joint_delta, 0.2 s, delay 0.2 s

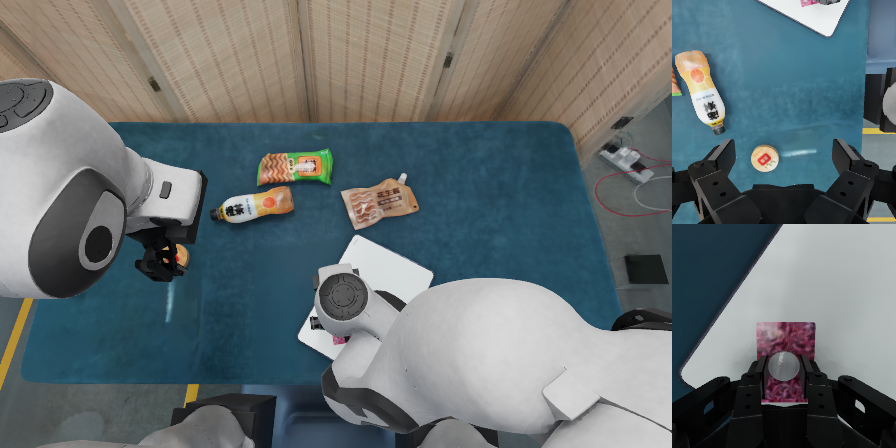R joints 20 8 19 -164 -17 171 -2, 255 -10 30, 1 0 -100, 22 -98 0, 27. L joints -1 -40 1 -153 -1 112 45, 332 245 317, 0 -3 -100, -100 0 0, 85. Camera 156 -12 867, 37 3 -93, 5 -100 -1

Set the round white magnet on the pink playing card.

R497497504499505495495495
